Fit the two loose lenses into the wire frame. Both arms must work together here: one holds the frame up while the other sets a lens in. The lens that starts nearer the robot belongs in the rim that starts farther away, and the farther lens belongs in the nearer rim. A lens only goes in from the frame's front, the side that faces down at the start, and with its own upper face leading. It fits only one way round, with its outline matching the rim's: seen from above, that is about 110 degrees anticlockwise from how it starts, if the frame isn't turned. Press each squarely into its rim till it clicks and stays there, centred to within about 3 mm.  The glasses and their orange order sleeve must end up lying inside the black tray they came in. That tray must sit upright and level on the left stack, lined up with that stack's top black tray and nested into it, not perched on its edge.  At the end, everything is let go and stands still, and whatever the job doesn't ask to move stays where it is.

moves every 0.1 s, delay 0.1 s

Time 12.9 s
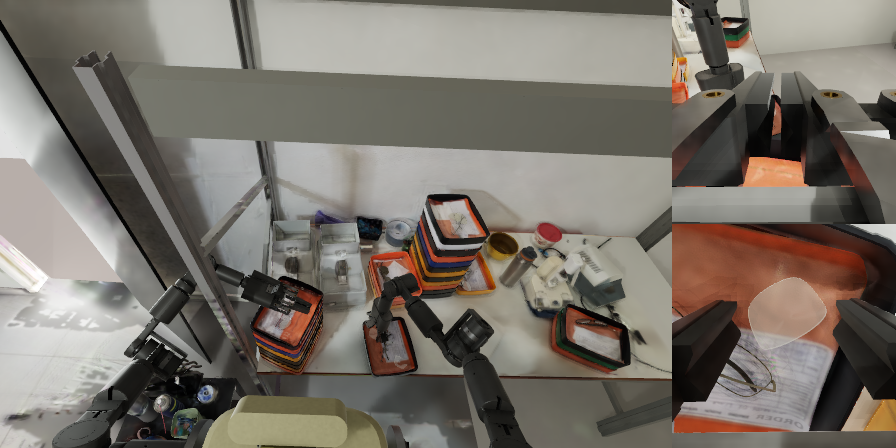C548 R553828393498600500464499593056e591724335 L488746377592531475474500404004e375730339

R499506500
R499504500
hold
hold
hold
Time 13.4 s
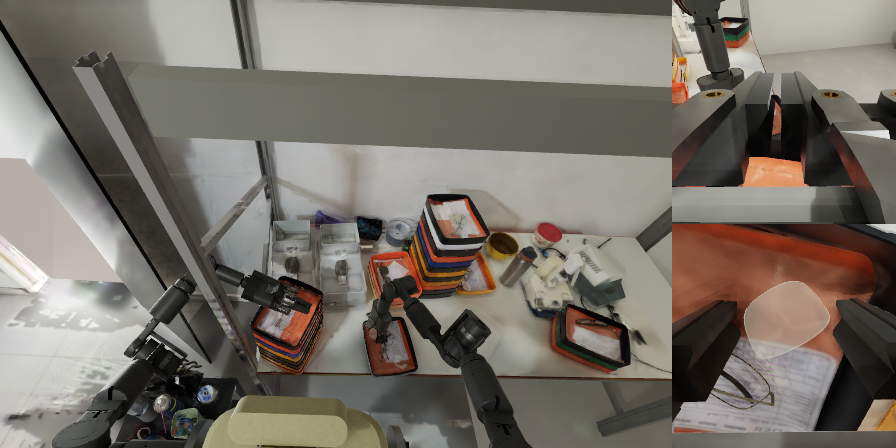C548 R552830393498600500464499593056e590724335 L488746377592531475474500404004e375730339

hold
R500491499
R500482498
R500491498
R501502500
R500508500
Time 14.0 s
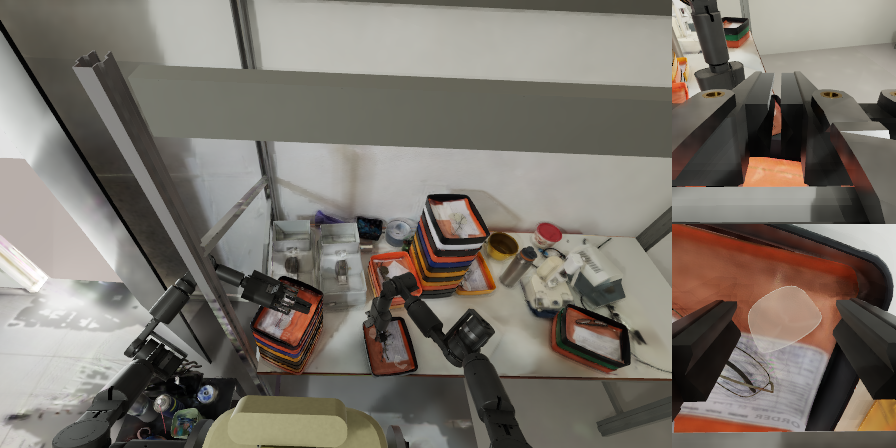C548 R552827392497600500464499593056e592724335 L488746377592531475474500404004e375730339

R500510499
R499508499
R499505500
R499502500
R500501500
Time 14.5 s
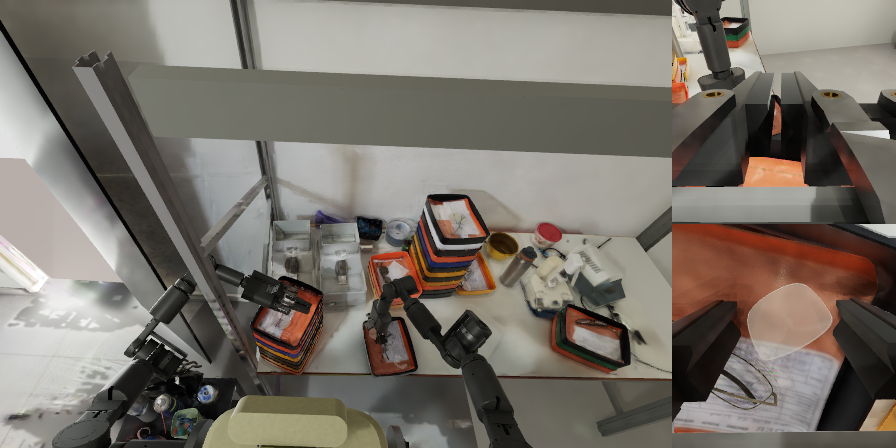C548 R552830392498600500464499593056e591725335 L488746377592531475474500404004e375730339

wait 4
R500500500500500500494
R500501500500500500494
R500501500500500500494
R500500500500500500489
R500500500500500500489
